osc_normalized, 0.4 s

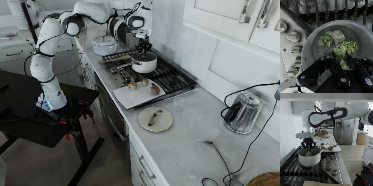R 534 461 151, -7 5 -100, 76 65 -3, 22. Camera 905 -755 744, -25 76 -61, 95 31 0

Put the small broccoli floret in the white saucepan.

[-0.007, 0.006, -0.140, 0.002, 0.005, -0.001, 0.99]
